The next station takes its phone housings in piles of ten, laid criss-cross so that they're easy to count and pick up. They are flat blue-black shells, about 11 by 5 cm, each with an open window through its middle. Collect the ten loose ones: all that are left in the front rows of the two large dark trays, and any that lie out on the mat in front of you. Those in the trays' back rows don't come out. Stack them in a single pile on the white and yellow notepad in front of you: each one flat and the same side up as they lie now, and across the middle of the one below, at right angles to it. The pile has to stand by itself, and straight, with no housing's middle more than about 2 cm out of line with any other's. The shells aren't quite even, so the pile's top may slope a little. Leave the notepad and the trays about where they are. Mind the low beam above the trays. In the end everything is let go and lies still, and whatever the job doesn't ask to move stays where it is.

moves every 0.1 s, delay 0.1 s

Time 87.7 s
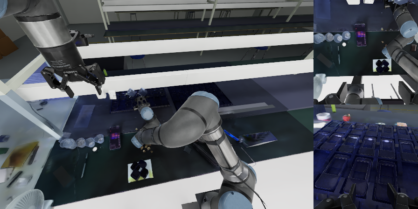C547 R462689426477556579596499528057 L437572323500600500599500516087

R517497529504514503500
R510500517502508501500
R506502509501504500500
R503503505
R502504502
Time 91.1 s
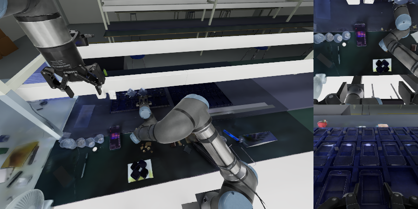C547 R466695437486553584599500517045 L437572323500600500599500516087

R501477494
R501482494
R500486495
R500491496
R500494498
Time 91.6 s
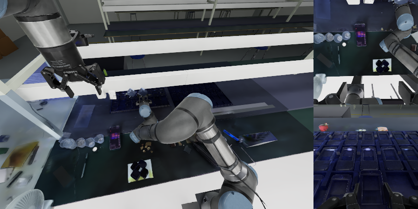C547 R466691436486553584599499517045 L437572323500600500599500516087

R500496498
R500496499
R499497499
R499498499
hold
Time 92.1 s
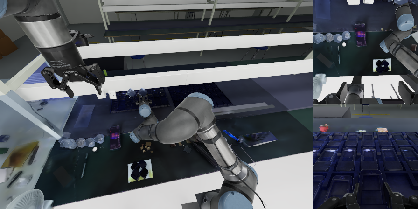C547 R466689435486553584599500517045 L437572323500600500599500516087

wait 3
R497501495500499500490
R487501480500497500490
R473501455500493500490
R458500425500489500490
R446500394500484500490
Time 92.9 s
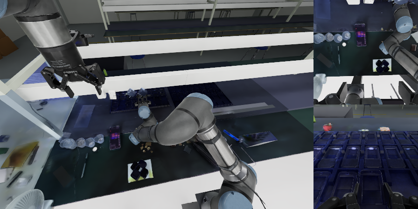C547 R462690428483553583598500520045 L437572323500600500599500516087

R455500409500487500490
R454499388500484500490
R456498367500481501490
R467498390500484501490
R471497368500481501490
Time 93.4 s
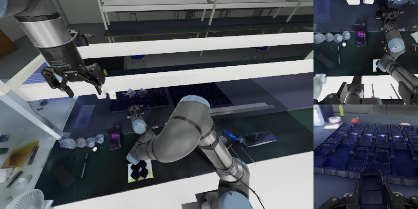C547 R447689394469553579593500536045 L437572323500600500599500516087

R481495353500478500490
R488496380500482500490
R498493365500479500490
R511491359500476500490
R512492388500481500490
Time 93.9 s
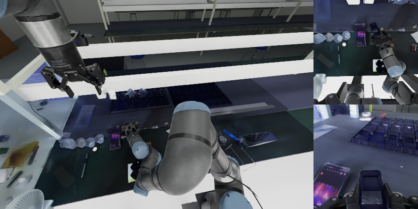C547 R443688358455553572585500553045 L437572323500600500599500516087

R524490382500478500490
R535489384500477500490
R546486383500475500490
R554484390500475500490
R557484405500476501490
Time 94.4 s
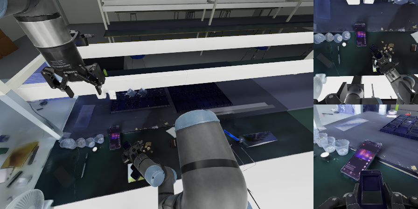C547 R452685318438553558568500573045 L437572323500600500599500516087

R554485424500479501490
R546487443500483501490
R535489461500487500490
R523493477500492500490
R513496487500495500490
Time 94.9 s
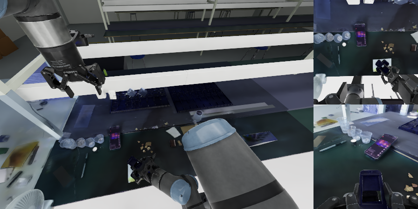C547 R467681298428553545553500585045 L437572323500600500599500516087

R507498494
R503499497
hold
hold
hold
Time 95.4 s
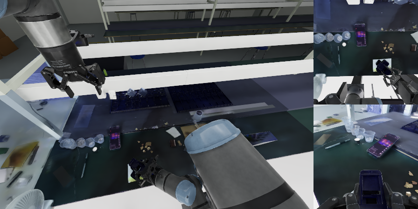C547 R468680297427553543551500586045 L437572323500600500599500516087

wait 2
R500504500
R500509500
R500513500
R500516500
R500518500
R500518500
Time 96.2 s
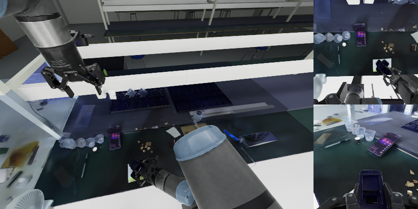C547 R468683297427553543551500586045 L437572323500600500599500516087

R500518500
R500518500
R500516500
R500514501
R500511501500500500514
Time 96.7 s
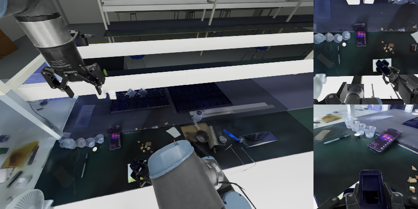C547 R468688297427553543551500586045 L437572323500600500599500516087

R500508501500500500512
R500506501500500500512
R500504501500500500512
R500501500500501500511
R500498500
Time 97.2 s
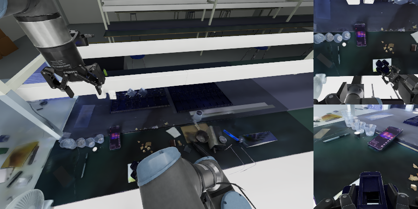C547 R468690297427553543551500586058 L437572323500600500599500516087

R500493500
R500488500
R500485501
R500483501
R500482501
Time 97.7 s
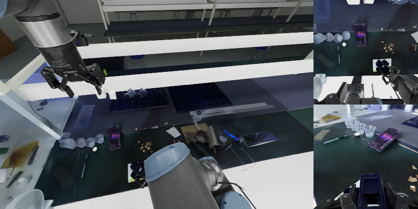C547 R468687297427553543551500586057 L437572323500600500599500516087

R501482501
R501482501
R501482501
R501486501
R501491501
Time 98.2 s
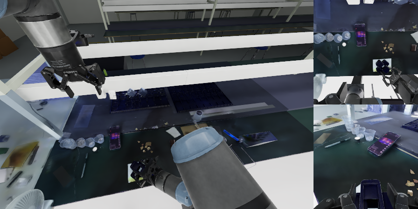C547 R468681297427553543551500586057 L437572323500600500599500516087

R500495501
R500498501
hold
R498500502
R492502506500502500500
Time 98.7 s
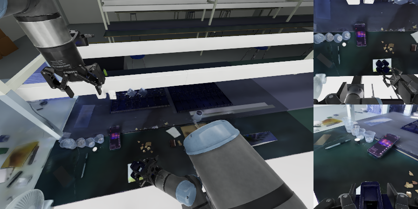C547 R468680297427553543551500586057 L437572323500600500599500516087

R482505513500505500500
R471508524500509500500
R460512536500513499500
R450514552500517499500
R442515568500520499500
